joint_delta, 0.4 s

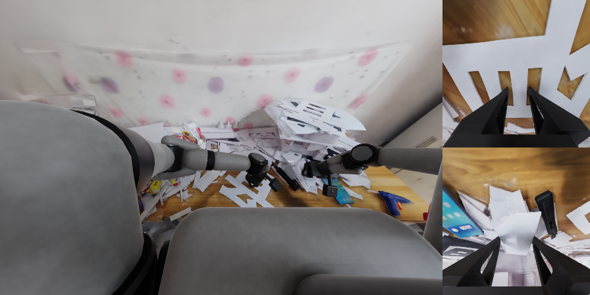R joints -54 83 -79 -103 -83 -27 -14, 391 -372 73, 33 1 -95, 7 100 4, 59. L joints -45 8 -85 -94 -35 41 -72, 376 -109 12, -1 0 -100, -74 67 1, 37. Torso joints 600. Base. Camera 62 58 588, 70 0 -71, 0 -100 1

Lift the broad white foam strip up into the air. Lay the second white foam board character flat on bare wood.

R500500500500500500500490 L468512501451511520479501 B500500500
